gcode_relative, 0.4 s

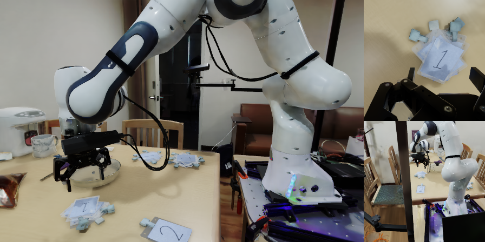R 623 158 94, 0 -1 -100, 62 79 -1, 88. Camera 257 609 417, 16 -96 -23, -99 -16 1

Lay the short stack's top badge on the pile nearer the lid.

G91 G1 X0.2 Y5.2 Z-0.7 A-0.1 B-0.1 C-1.5 S88.2
